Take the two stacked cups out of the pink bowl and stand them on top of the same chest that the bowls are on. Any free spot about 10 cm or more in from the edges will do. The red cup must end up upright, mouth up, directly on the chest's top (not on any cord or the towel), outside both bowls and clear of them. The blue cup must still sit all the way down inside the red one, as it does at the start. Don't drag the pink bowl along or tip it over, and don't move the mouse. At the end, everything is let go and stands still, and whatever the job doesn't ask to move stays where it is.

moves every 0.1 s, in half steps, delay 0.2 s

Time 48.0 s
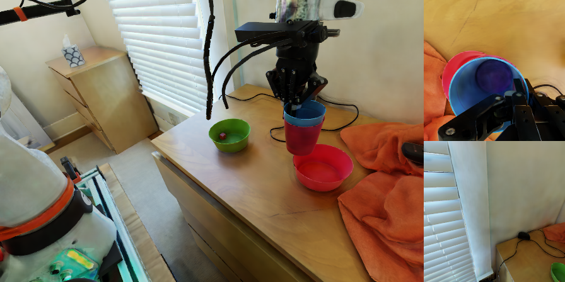C537 R529570352487597482444508582006e445441322

R407528522503506492494
R419544518503506492494
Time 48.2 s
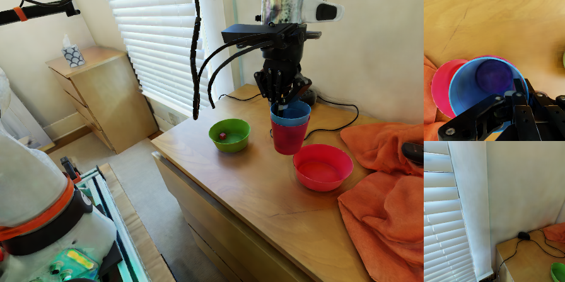C537 R522571355487597481443508582006e441440321

R434552513505506493494
R451542506505506493494
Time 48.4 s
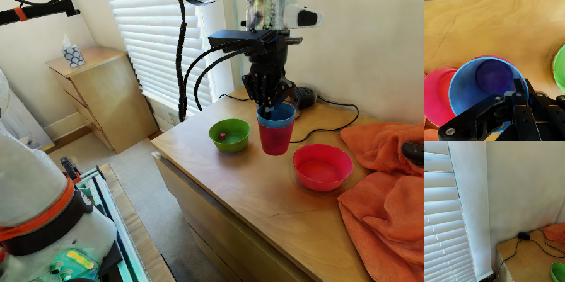C537 R516574357488597481443509582006e440439321

R469538504502506494494
R482536504502508494494
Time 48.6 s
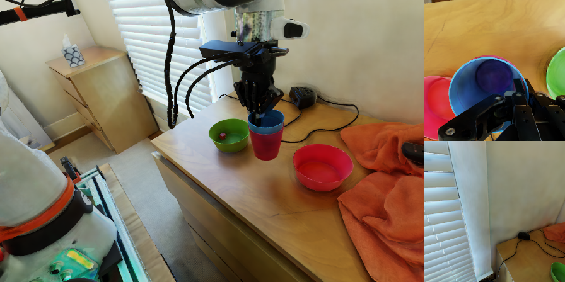C537 R513578357488598482443508582006e439439322

R488538504502506494494
R492538504502506494494
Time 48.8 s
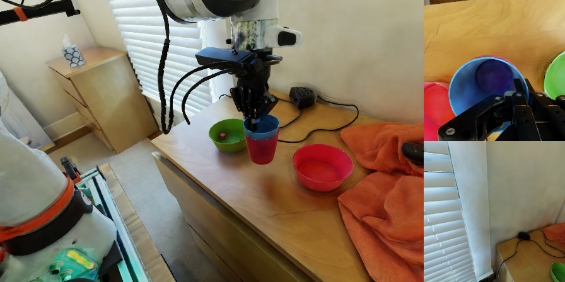C537 R511580357488598482444508582006e440439322

R492534504502506494494
R492526504502506494494
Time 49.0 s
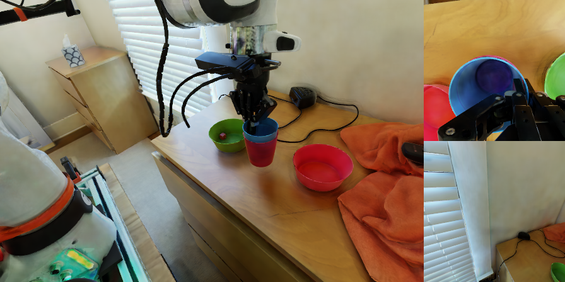C537 R511582357488598482444508582006e441440323

R493524502502506494494
R493522502502506494494
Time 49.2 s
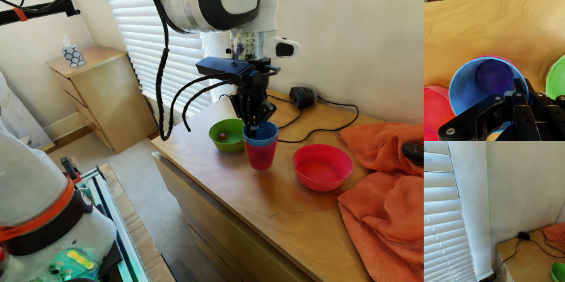C537 R511584357488598482444508582006e442440323

R495524502500506494494
R495522502500506494494
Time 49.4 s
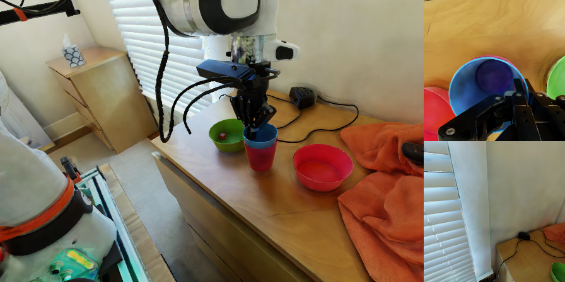C537 R511585357488598483444508582006e443441324

R495516502500504494494
R496510501499504496494
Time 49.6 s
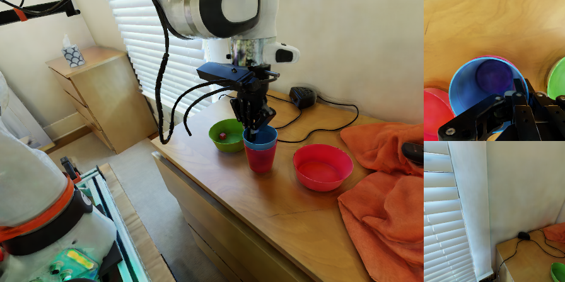C537 R511587357488598483444508583006e444441324

R496506501500504494494
R496504501500504494494
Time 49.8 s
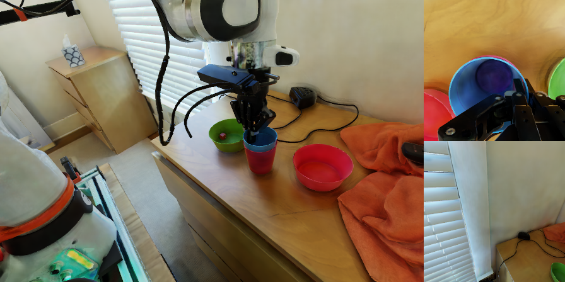C537 R511588357488598483444508583006e444441325

R496504501500504494494
R494504500
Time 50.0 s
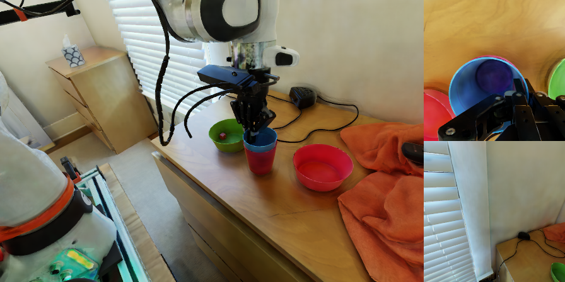C537 R511588358488598483445508583006e444441325

R494502498
R494502498
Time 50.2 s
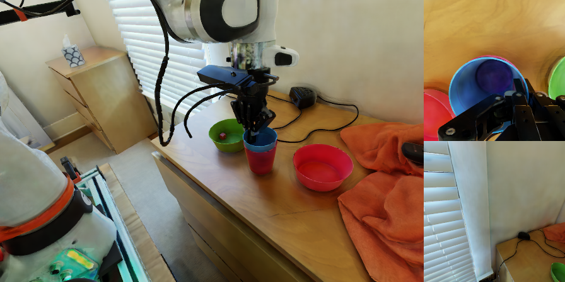C537 R511588358489598483446509584006e444441325

R494502498
R494502498500500500516
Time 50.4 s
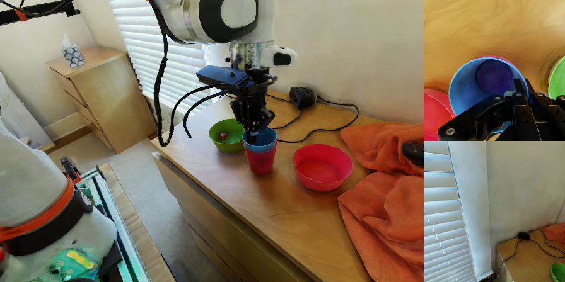C537 R511588358490598483446509584006e444441325

R494502498500500500516
R494502498500500500515
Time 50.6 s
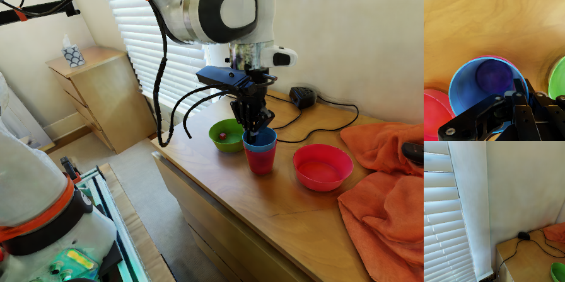C537 R511588358490598483446509584012e444441325

R498498499500500500505
R502496501
